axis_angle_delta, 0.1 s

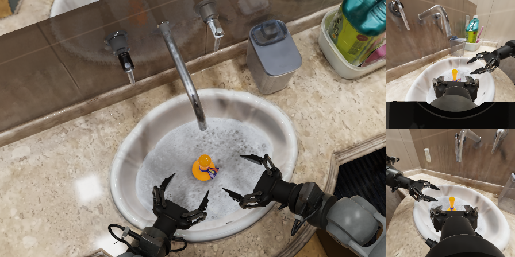R 337 -180 59, 67 52 -53, 62 -79 0, 89. L 350 -77 63, 57 -67 -48, -76 -64 0, 89. Camera 167 -7 1178, 26 -11 -96, -38 -92 0

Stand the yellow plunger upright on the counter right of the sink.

right position: 0.0 0.0 0.0
left position: -1.7 1.7 2.1; rotation: -0.55 -0.01 -0.84 0.2; gripper: 8.9
